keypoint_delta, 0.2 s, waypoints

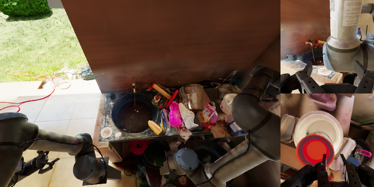R 881 703 489, 1 99 11, 41 10 -91, 30. L -532 764 148, 83 0 56, 56 -1 -83, 87. Camera 972, -1 78 62, 100 2 0

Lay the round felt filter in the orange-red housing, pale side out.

R500494499500500500500501500 L500500500503500497497500504
